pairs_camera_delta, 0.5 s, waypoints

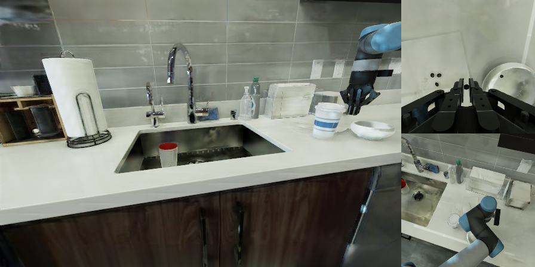R 644 -98 674, 4 94 33, 26 30 -92, 9. Camera 239, -4 -94 -33

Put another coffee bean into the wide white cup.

position x=-11 y=+52 z=-85 rotation rx=+0.1 ry=-0.1 rz=-0.3 grip=-9
